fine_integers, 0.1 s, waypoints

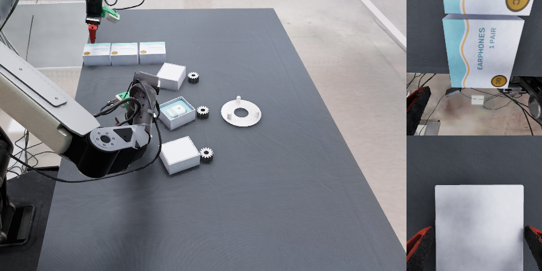R 295 -127 54, -22 29 -93, 86 50 -4, 77. L 153 357 114, -17 -1 -99, -2 -100 1, 99. Camera 369 -921 820, 12 70 -71, 99 -14 4
29532,-12659,5378,-14050,-24166,-2041,7707,15256,35722,11417,31226,-400,-2636,9871

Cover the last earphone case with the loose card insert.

34247,-10306,9665,-21403,-20778,-2133,7029,15271,35726,11411,31326,-428,-2648,9980
